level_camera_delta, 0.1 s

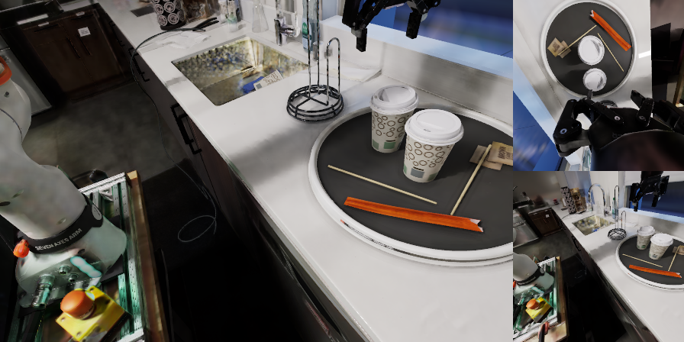R 191 214 509, 0 100 1, -97 0 -22, 85. Camera 473, -11 68 73, 99 16 0

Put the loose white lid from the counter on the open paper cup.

R501499502500501500501
